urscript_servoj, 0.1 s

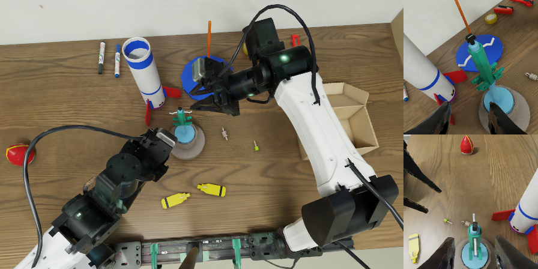R joints 14 98 97 -66 -57 -64, 331 -27 302, 0 86 -51, 100 -1 -1, 31. L joints -45 51 40 -13 -16 14, 267 62 251, 82 -40 -42, -55 -76 -35, 27. Camera 54 -25 835, 34 -2 -94, -7 -100 0
servoj([0.2414, 1.7154, 1.6942, -1.1457, -0.9877, -1.1245]) # right
rq_move(174) # right
servoj([-0.7785, 0.8939, 0.6895, -0.2329, -0.2708, 0.2498]) # left
rq_move(184) # left

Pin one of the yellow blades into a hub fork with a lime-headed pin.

servoj([0.2384, 1.7276, 1.7083, -1.1461, -1.0005, -1.1308]) # right
rq_move(181) # left
